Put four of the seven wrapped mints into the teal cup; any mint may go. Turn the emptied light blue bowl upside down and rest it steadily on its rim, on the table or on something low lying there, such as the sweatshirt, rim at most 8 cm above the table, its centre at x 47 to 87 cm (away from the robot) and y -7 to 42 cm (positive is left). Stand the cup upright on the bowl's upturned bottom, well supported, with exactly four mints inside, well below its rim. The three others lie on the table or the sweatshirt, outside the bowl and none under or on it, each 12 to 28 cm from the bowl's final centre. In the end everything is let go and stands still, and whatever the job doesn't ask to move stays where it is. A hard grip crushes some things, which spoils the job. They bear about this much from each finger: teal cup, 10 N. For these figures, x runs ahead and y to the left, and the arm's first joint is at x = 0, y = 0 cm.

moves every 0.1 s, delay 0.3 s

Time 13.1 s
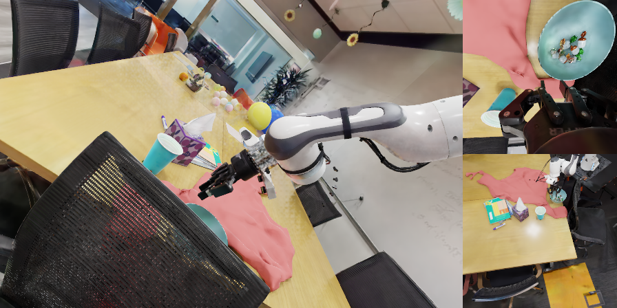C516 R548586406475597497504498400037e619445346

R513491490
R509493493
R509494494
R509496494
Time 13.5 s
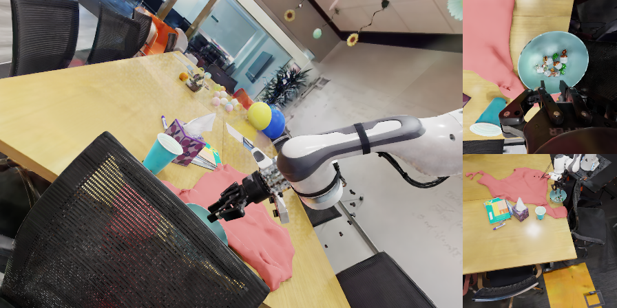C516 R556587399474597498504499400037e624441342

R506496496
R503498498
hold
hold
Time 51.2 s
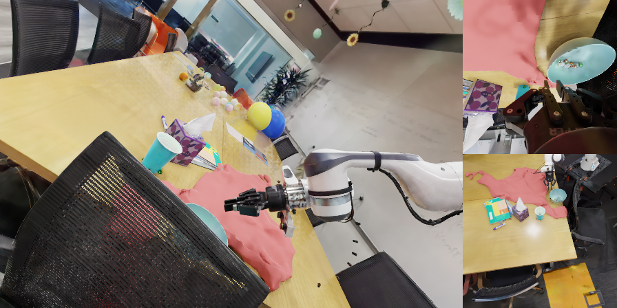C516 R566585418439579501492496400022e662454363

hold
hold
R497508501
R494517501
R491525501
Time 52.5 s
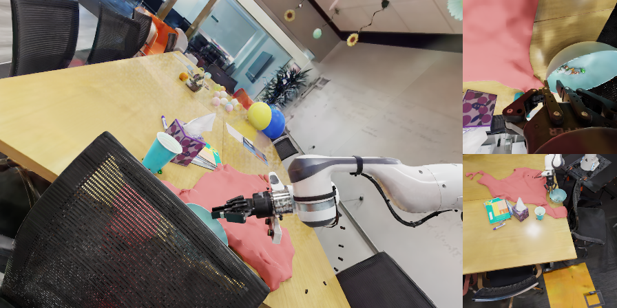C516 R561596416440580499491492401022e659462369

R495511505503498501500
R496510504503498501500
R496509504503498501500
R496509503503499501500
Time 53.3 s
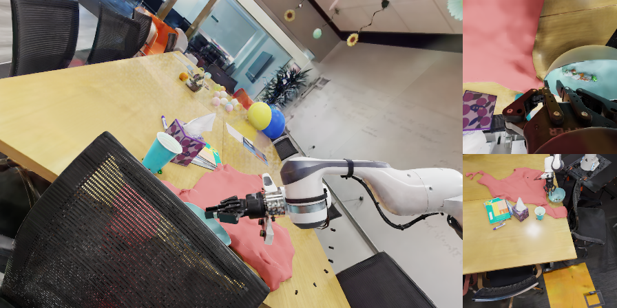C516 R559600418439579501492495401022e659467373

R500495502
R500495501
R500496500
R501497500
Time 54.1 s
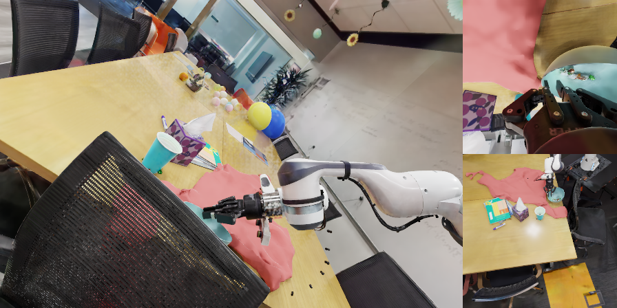C516 R558600418438578501492495400022e659469374

R503495496
R503492493
R504489489
R505488487
R506487486
R506487487
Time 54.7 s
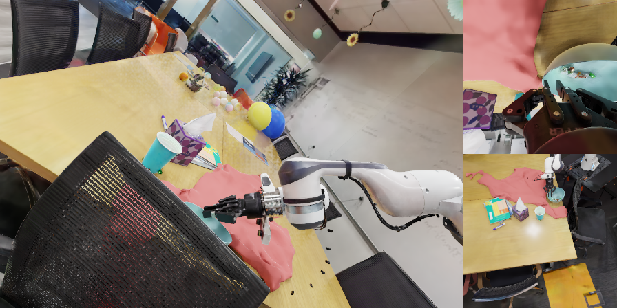C516 R558599418438578502492496400022e659468373

R506485490
R505484493
R504484498498502499500
R503486500497502499500
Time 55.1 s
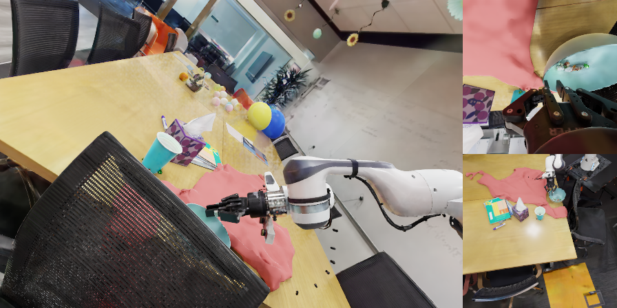C516 R558595416438578502493497400022e660465371

R504490501497501499508
R505493501496501500508
R507496502496501500506
R508498503496501500500
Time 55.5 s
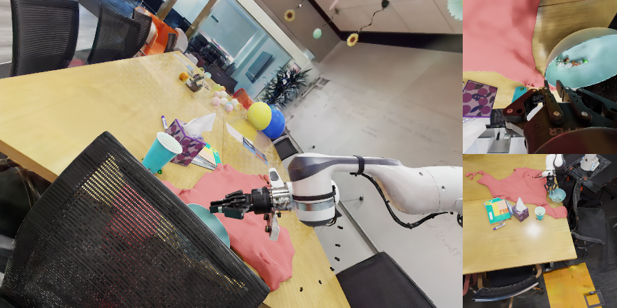C516 R559591417438579503492498400025e660462369

R507499503496501500500
R504500502496501500500
R502500500497501500500
R501500499497501500500
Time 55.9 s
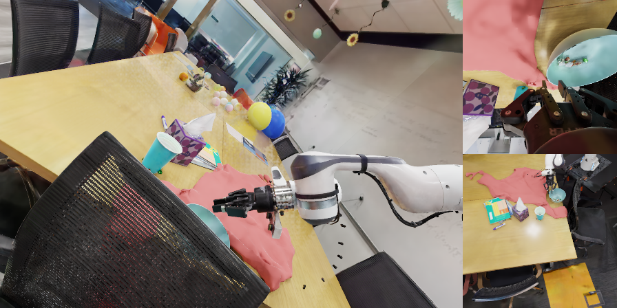C516 R560590419438579503492498400031e661461368

R501500499497500500500
R501500499497500500500
R501500499497501500500
hold
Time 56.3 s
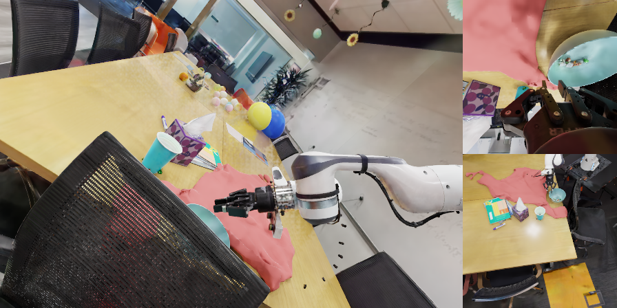C516 R561590419438579503492497400031e661461368

hold
hold
hold
hold
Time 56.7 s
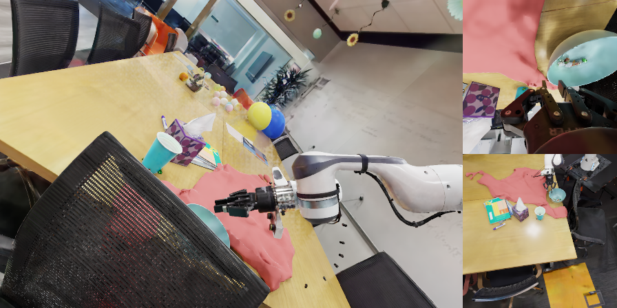C516 R561590419438578501492495400031e661460368

hold
hold
hold
hold
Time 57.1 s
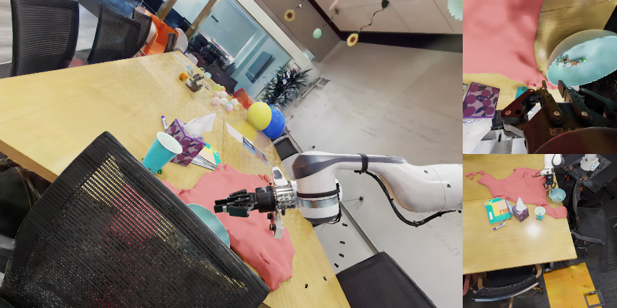C516 R561590419438579501491495401031e660460368

hold
R502506503
R502512505
R501517504
R498518503
R495517501
R494517501
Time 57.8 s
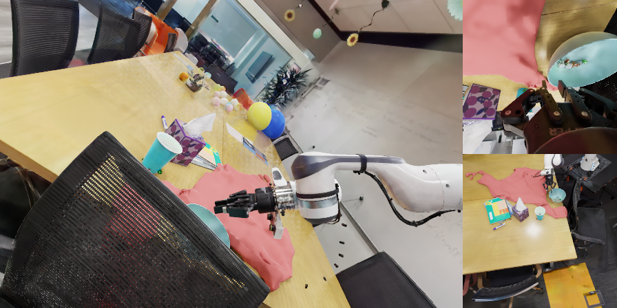C516 R562592419439579501491495401031e660461368

R494517502
R494517503
R494515503502498502500
R494515503503498502500
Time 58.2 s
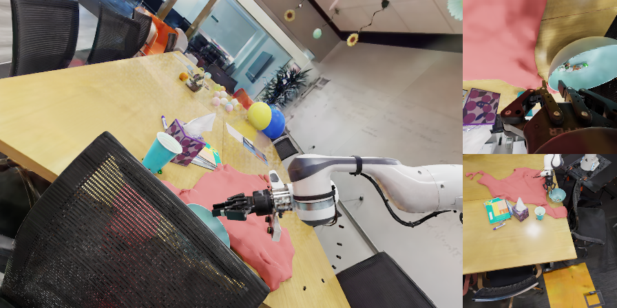C516 R562595419439580500490493401031e659462370

R494515503503498501500
R495513503503498501500
R496511503503498501500
R496509503503498502500
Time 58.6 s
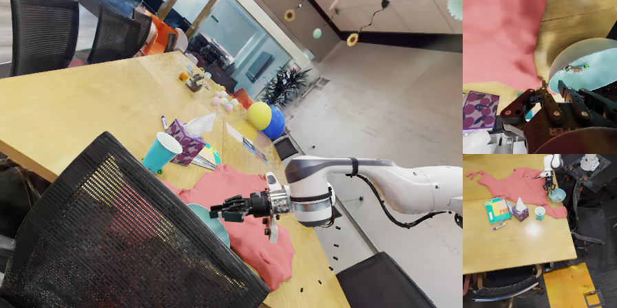C516 R562597419439579500490492401031e659464371

R496509503503498502500
R497509503503499502500
R497508503503499502500
R497507502503499502500
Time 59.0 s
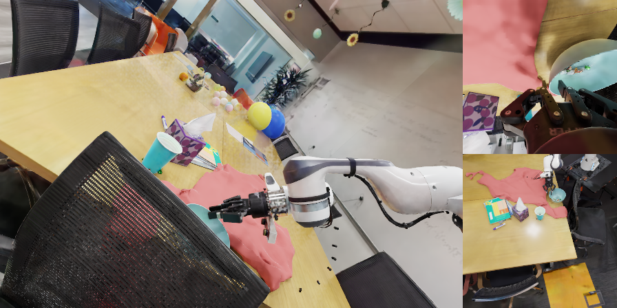C516 R561598419439580499490492401031e658465371

R497504501
R498501501
R498498501
R499496501
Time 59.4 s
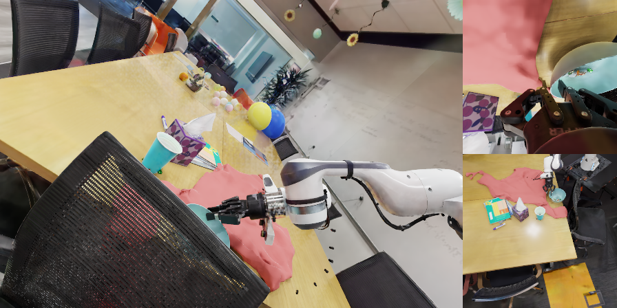C516 R561600419439579501492495400031e659467373

R499496500
R500497499
R501499498
R501500498
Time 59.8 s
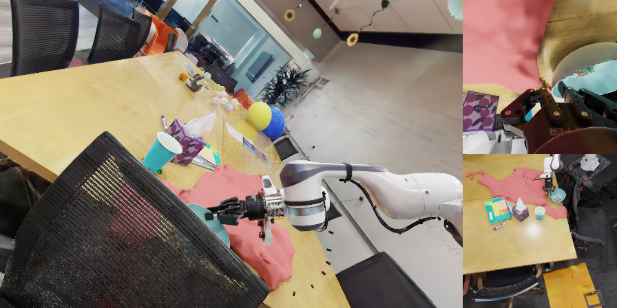C516 R561600420438578501492495400031e661469374

R502500498
R502500498
R502500498
R502500498499500499470
R502500498499500499470
R502500498499500499473
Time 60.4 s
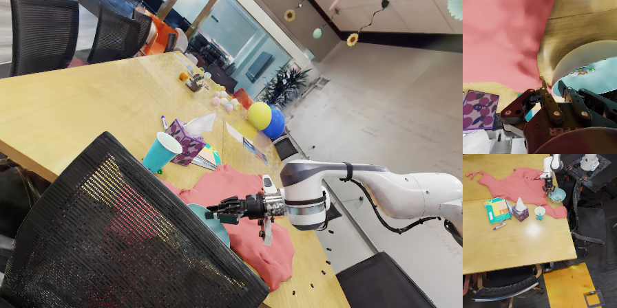C516 R560600420437578501492495400031e661469374

R502500498499500499483
R502500498499500499493
R502500499499500499494
R502484498497502499495
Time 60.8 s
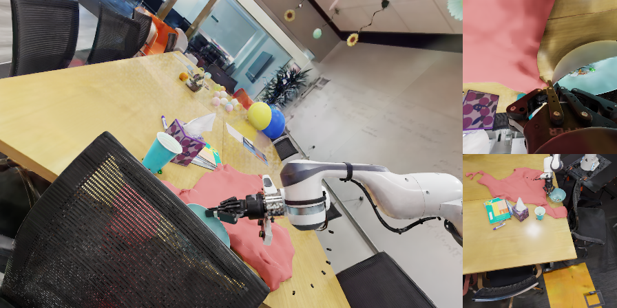C516 R560600420437578501492495400006e661469373

R502469498495504499495
R501460498484515499495
R499456497475526499495
R494463493467534499495
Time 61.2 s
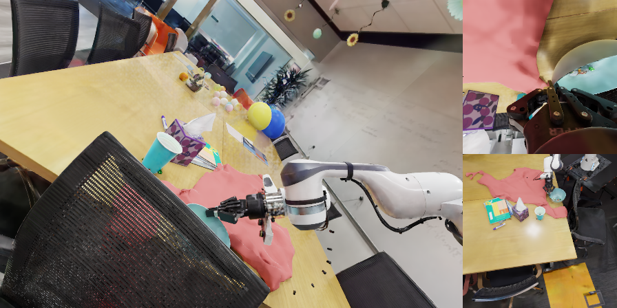C516 R560598420438578501491494401006e660466372

R488472489464538498495
R481483484462539498495
R476490482461540497495
R470493480461540497495
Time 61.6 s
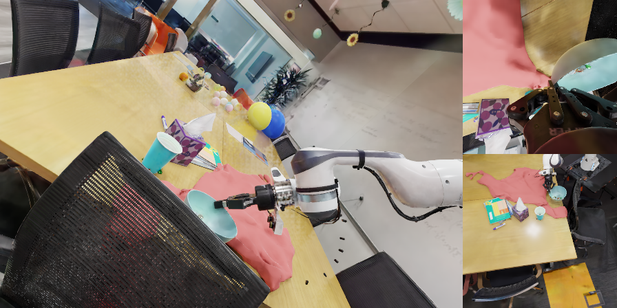C516 R560588419437578497463467413005e656458366

R465493480461541497495
R460491479461541498495
R457490477461541497495
R455490476461541497495
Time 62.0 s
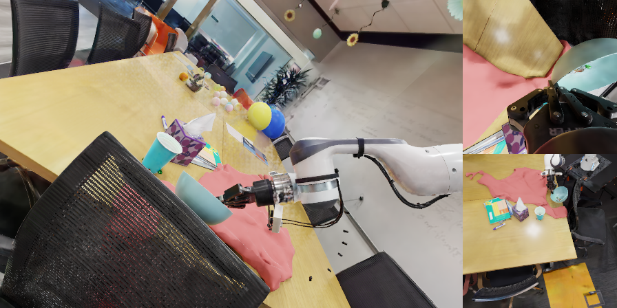C516 R553586412438578492433442453005e647453363

R454490475461541496495
R454490475460541496495
R455489475460542496495
R456489476460542496495
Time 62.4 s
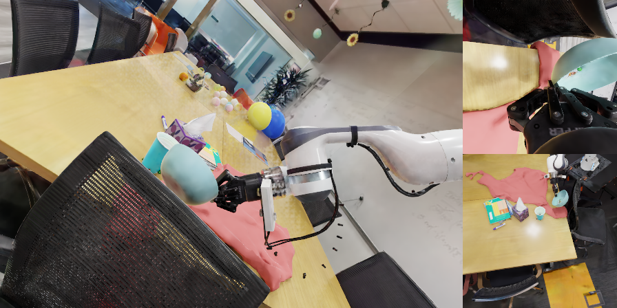C516 R540584404437577488422437507005e638451360

R458488477460541495495
R461488479460541495495
R463488481459541495495
R467488483459541494495
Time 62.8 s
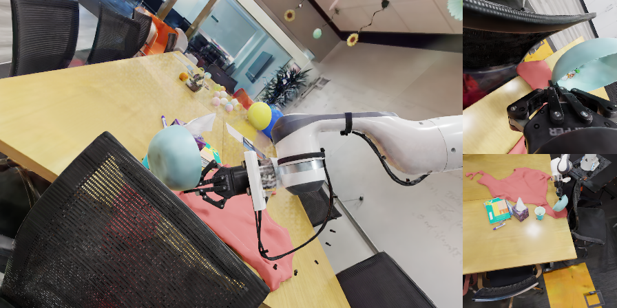C516 R528582396435575485434454559005e630450357

R470489486459541494495
R476492489459541494496
R480495492459541494495
R489499496462535498495
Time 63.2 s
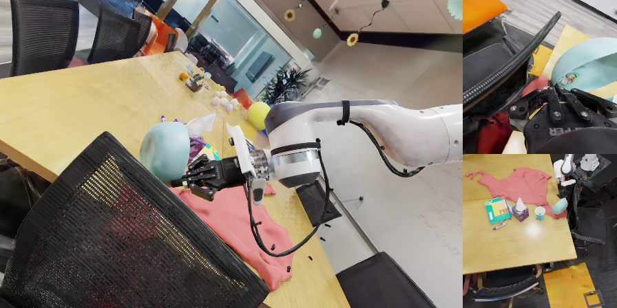C516 R519579390434573483464488592005e625449354

R496503499466529503495
R504505503475518510495
R509507505482510515496
R513508505487505518495
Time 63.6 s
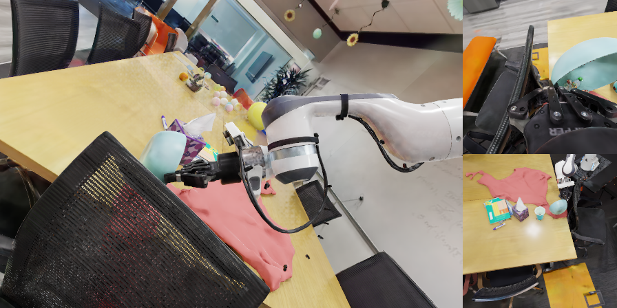C516 R515577387430569482499524597005e623449353

R513507504490503520495
R511506503492501521495
R508504502493501521495
R506504502493501521495
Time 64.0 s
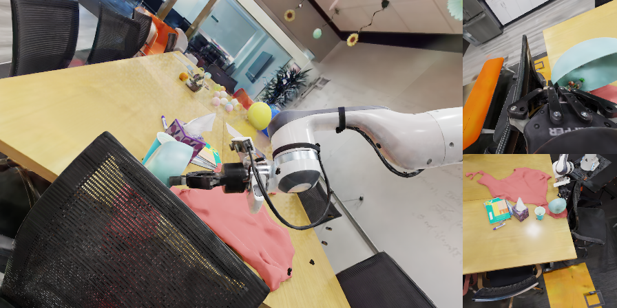C516 R520578389420557479503538592005e628451357

R505504502493501522495
R503505502493502522495
R503507504493502522495
R501508505494502522496
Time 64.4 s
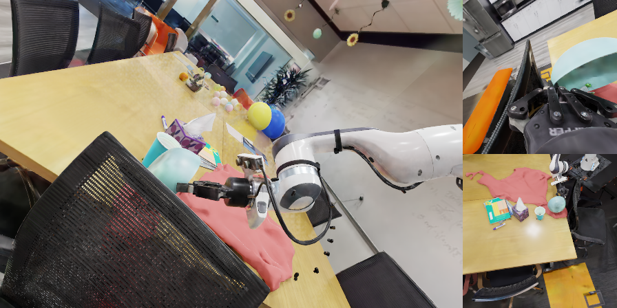C516 R525578389412540475495543590005e635456364

R500509507494502522495
R498509508494502522495
R498511508494502522495
R497510507496501517496
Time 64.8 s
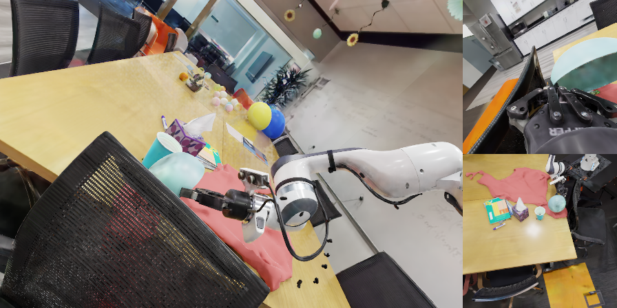C516 R528579389406522474487547588005e641463370

R495508507498501512495
R494505506499501508495
R493502505500500506495
R494500503500500505495
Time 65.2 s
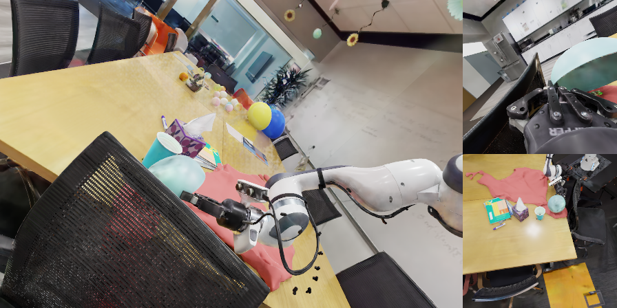C516 R529582390404508475481548586005e644472376

R494501503500500505496
R495502502500500504496
R496503501500501503496
R498502501
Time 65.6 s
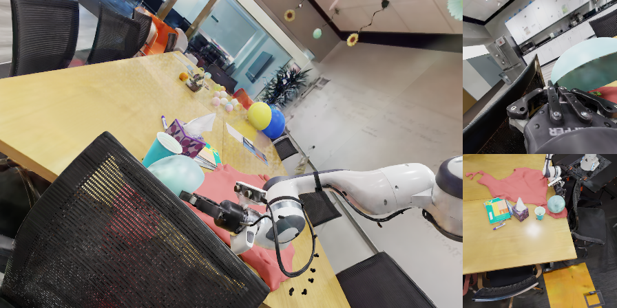C516 R529581391403505474480547586005e645475377

hold
R501498501
R501497501
R501497500
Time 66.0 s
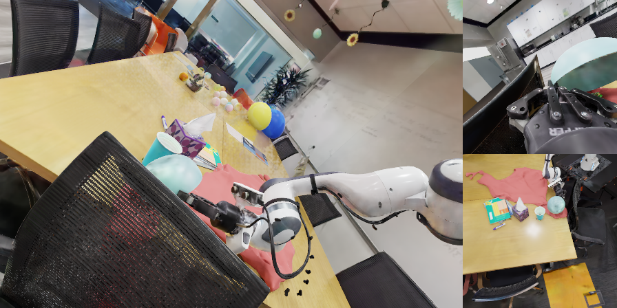C516 R528583391403502475479547586005e645478378

R501499499
R501499498
R501500498
R501500498
